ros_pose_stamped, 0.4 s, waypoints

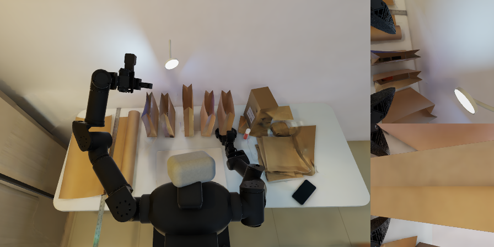R 648 -269 21, 94 0 -34, 0 -100 0, 92. L 642 248 522, 59 -11 -80, -18 -98 0, 92. Camera -146 -1 1434, 51 1 -86, -2 -100 -3
right_pose: {position: {x: 0.6482, y: -0.2688, z: 0.0206}, orientation: {x: 0.820, y: 0.000, z: 0.573, w: 0.001}}
right_gripper: {position: 0.0924}
left_pose: {position: {x: 0.6418, y: 0.2475, z: 0.5222}, orientation: {x: 0.944, y: -0.085, z: 0.317, w: 0.029}}
left_gripper: {position: 0.0924}

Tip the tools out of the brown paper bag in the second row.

right_pose: {position: {x: 0.6491, y: -0.2696, z: 0.0209}, orientation: {x: 0.820, y: 0.000, z: 0.573, w: 0.003}}
right_gripper: {position: 0.0460}
